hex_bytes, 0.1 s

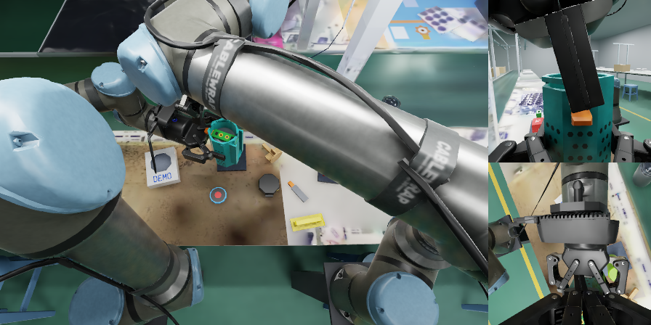R -114 444 314, -12 96 -23, 35 26 90, 0. L -44 516 282, 93 0 -37, -37 0 -93, 69. Camera 749, -1 91 41, 100 1 0

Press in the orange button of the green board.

7FE807832800800800FEC800800800800800800AB0
